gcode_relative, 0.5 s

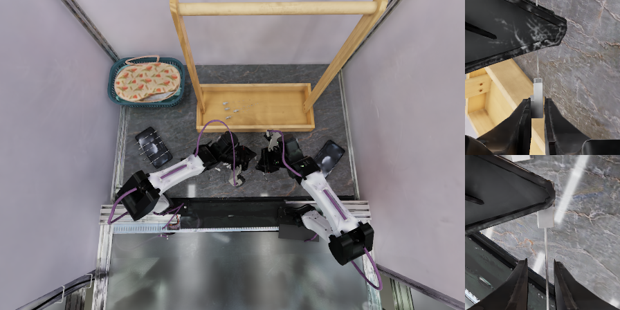R 203 -94 135, 19 61 -77, 42 -76 -50, 16. L 238 -63 139, -8 -84 -54, -31 53 -79, 8. Camera 47 10 1004, 21 2 -98, 9 -100 0

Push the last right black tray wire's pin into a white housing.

T1 G91 G1 X-5.3 Y-40.4 Z31.0 A-1.9 B-1.4 C1.7 S17.1
T2 G91 G1 X5.1 Y2.4 Z-1.8 A0.9 B1.9 C2.0 S0.0
